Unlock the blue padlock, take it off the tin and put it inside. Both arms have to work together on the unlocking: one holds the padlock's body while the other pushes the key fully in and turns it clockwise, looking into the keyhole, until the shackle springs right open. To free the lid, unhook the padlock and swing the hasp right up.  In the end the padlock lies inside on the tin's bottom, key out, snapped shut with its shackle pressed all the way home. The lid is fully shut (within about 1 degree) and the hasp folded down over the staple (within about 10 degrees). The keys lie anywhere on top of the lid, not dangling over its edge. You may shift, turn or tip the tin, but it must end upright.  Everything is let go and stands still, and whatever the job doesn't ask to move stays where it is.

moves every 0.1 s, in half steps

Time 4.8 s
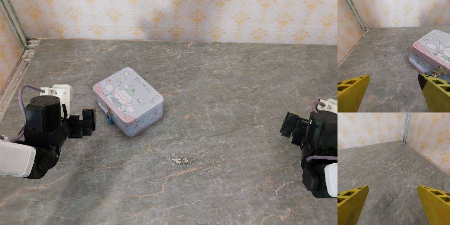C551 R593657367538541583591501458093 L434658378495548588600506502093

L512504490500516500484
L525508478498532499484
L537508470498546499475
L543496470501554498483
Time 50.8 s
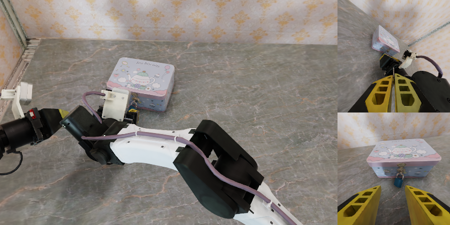C551 R469662382515540590598508481044 L442639359570531564559425471001

R530544481496512478500 L482500497489484499500
R524544484498510480500 L479494500492484500500
R523542487499508482500 L476492503494482500500
R519538488499506482500 L475486506496482499500
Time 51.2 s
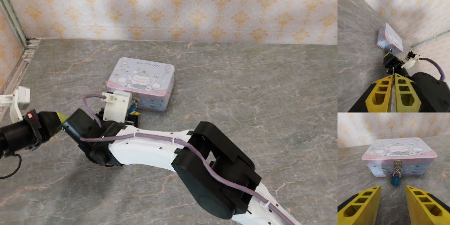C551 R470664382519540590597505478044 L439642358566536566560422483001

R515530489497504484500 L481478508502488501500
R511524488497502489500 L490472507507492502500
R507518489497500490500 L496466507511496503500
L496472507511498503500
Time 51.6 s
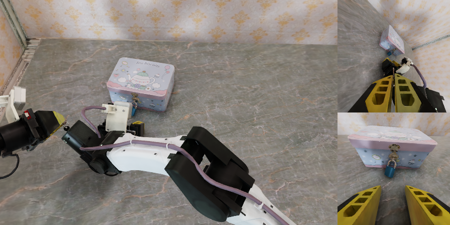C551 R472672378524541588597494477044 L438641359564537568560421486001

R497472509505502509500 L495480506509498502500
R498468513505502511500 L495482506509498502500
R498468513505502511500 L495482506509498503500
R495470512505500511500 L497486505507498504500
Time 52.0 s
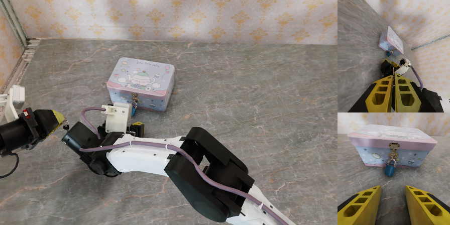C551 R472672378524541588597494477044 L438640359564536568560422485001

R492470509505500511500 L497490505505498503500
R494470508505500509500 L497496505
R494472508504500507500 L495500504
R496474507504500507500 L497502503
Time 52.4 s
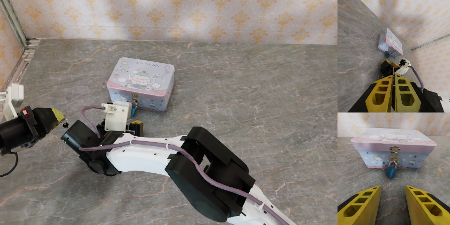C551 R472670379523540589597497477044 L438639359564535569560422483001

R497482505 L497502503
R501492504
R502504501 L496504501
R504510499 L498504501
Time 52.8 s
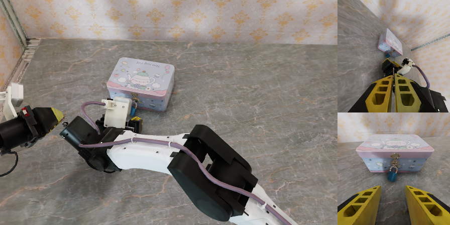C551 R471667380522539589597500476044 L438638359563534569561422483001

R502508499 L498504501
R499508498 L498504501
R500506500
R499506498
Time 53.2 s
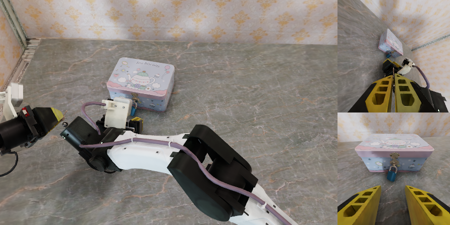C551 R471667379522539589597500476044 L438638359563535570561422484001

R500506500
R500506500
R499506498
R499504498
R500506500
R500506500
R501512516501500498500
R501516531
R502520541504502499500
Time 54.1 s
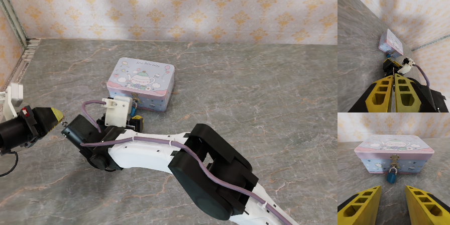C551 R472667381522539589597499476044 L438639359563535570561423484001

R501524544504504499495
R498534534503502497495
R497538524
R498536520
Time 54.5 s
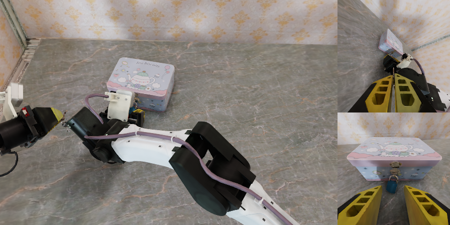C551 R473668387524537590597499475040 L438639359563535570561423484001

R494530516
R498526520
R498526520
R497528518
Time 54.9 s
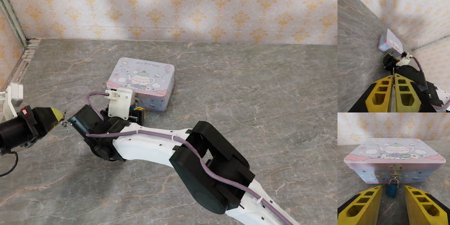C551 R473667389524536590597498475040 L438639359563535570561423484001

R496530516
R495532512
R494532506498498501479
R493530504498498501479
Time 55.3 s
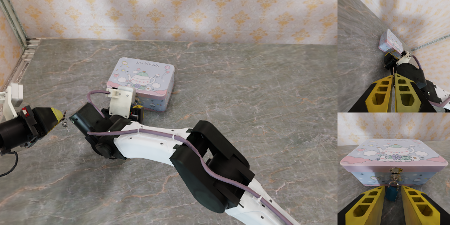C551 R474667390524536590597498475024 L438639359563535570561422484001

R493530504498498501490
R493530504
R495528504
R496526501
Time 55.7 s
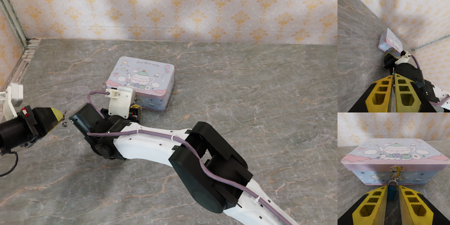C551 R473668391524535590597500474019 L438639359563535570561422484001

R499524498496498499480
R501522498495498497480
R503522497495500497494
R505506496
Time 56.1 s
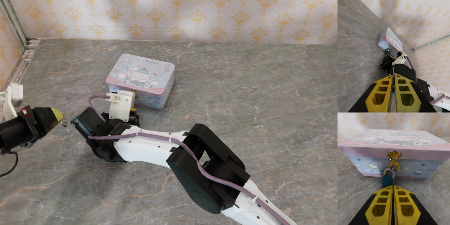C551 R472673391523537590597499476000 L438639359563535570561422484001

R504488499
R504484499
R504484499
R504484499
R502484499
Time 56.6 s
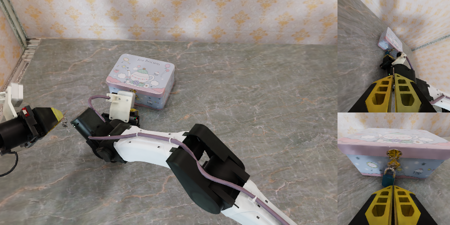C551 R473673390523538590597498476000 L438639359563535570561422484001

R502484501
R502486501
R501486502
R501486502
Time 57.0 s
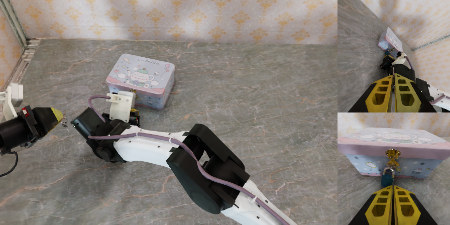C551 R473673390524538589597498475000 L438639359563535570561422484001

R501486502
R501488502
R499488502
R499488502
R499488502
R499488502
R498488501
R498488501
R498488501
R496490501
R498492501
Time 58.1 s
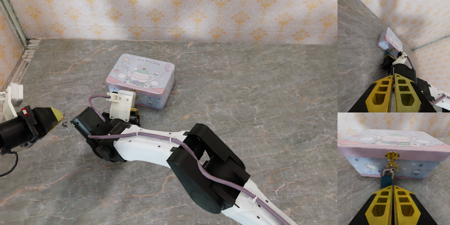C551 R473672390524537590597498475000 L438639359563535570561422484001

R498494501
hold
hold
hold
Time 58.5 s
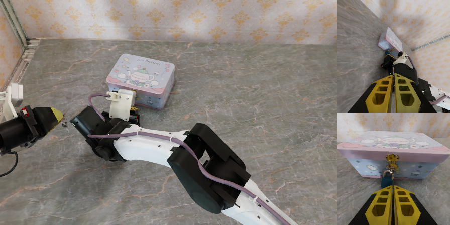C551 R473672390524537590597498475000 L438639359563535570561422484001

hold
R497502497500498500518
R496502493502498499518
R494502494502498499522
R491504492504498499510
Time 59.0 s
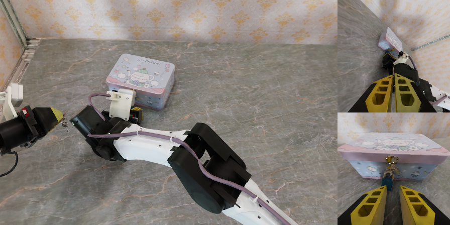C551 R473671391524536590597499474024 L438639359563535570561422484001

R492506494503498497514
R491508497505496496509
R491510497505496496513
R489514497505496494509
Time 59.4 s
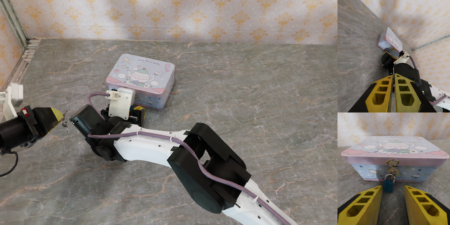C551 R473669391524534591597500474041 L438639359563535570561422484001

R489514499505496494509
R488516502503496495500
R490518507500496494500
R491522511498496494500
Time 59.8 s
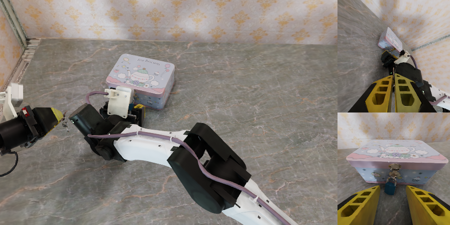C551 R472667392524532592597501475048 L438639359563535570561422484001

R491522511499496496500
R492534509498496494500
R497546511495496491500
R498546513496496493500
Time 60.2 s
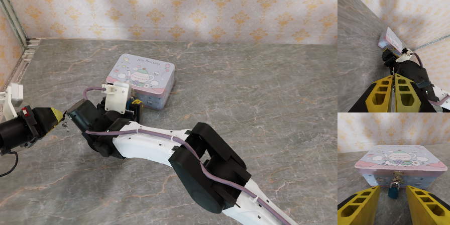C551 R471664394523530593597502475048 L438639359563535570561422484001

R501550516496496493500
R503562516493496492500
R502564512493496492500
R496566507493496492500
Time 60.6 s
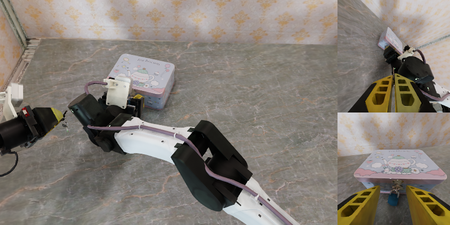C551 R472661396524529593597503475048 L438639359563535570561422484001

R494570502491494492500
R494574500491494492500
R496576499491494490500
R495576497491494490500
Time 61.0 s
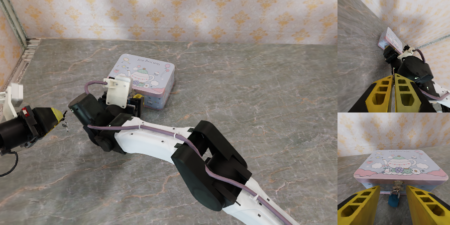C551 R472663396524529593597502475048 L438639359563535570561422484001

R495570497491494492500
R496552499492496494500
R496526499
R496504501
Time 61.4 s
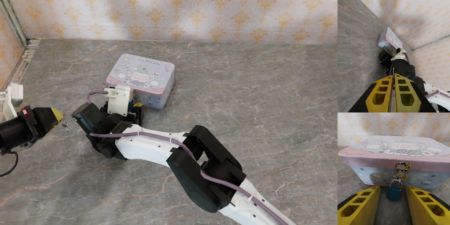C551 R471671396523532592597498477048 L438639359563535570561422484001

R500494500
R500494500
R502496499
R502496499
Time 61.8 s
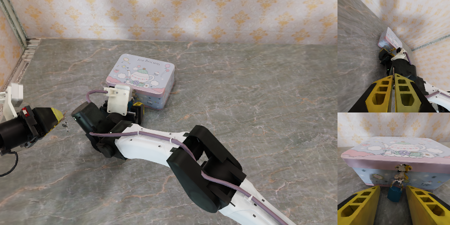C551 R471671396522532592597499477048 L438639359563535570561422484001

hold
hold
R504500499500500500489
R504498499500500500489
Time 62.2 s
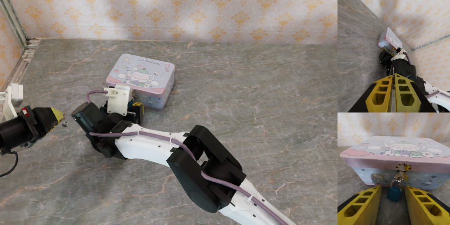C551 R471671396522532592597498477040 L438639359563535570561422484001

R506498500500500500482
R506498500500500500488
R506498500500500500468
R506498500500500500473
